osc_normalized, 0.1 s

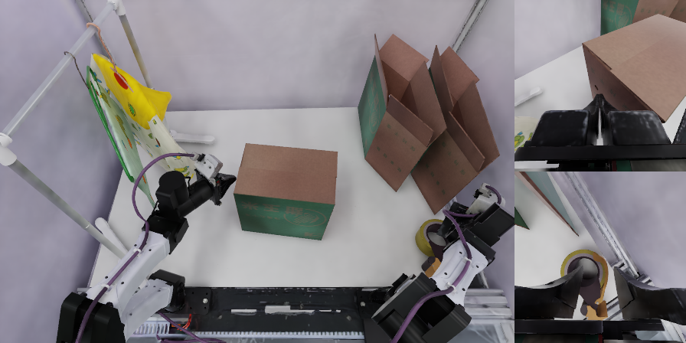R 185 -495 98, 59 -44 -68, -53 -84 9, 60. L 292 142 212, 71 -68 -16, -69 -72 1, 0. Camera -147 24 953, 53 5 -85, 3 -100 -5

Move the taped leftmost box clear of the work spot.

[0.065, 0.117, 0.027, -0.008, -0.054, 0.096, -0.18, 0.000, 0.000, 0.000, 0.000, 0.000, 0.000, 1.00]
